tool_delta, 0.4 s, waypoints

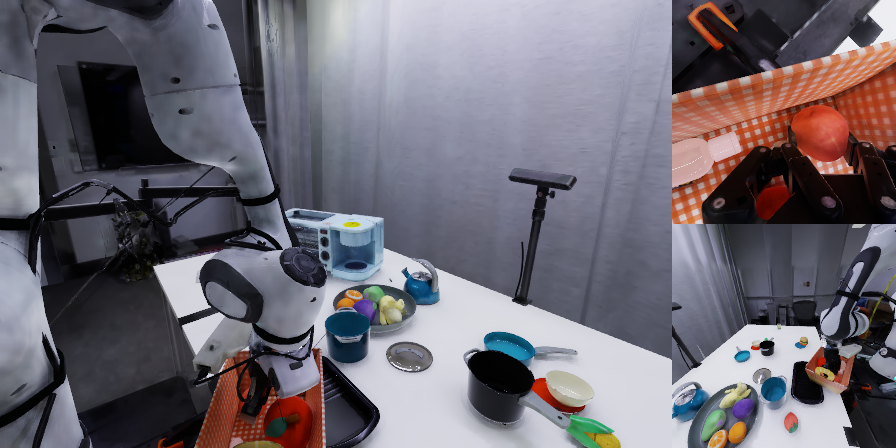R -161 489 512, -33 91 25, 21 -19 96, 46. Camera 552, -1 27 96, 100 3 0

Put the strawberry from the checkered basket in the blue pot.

R504501472499501500460
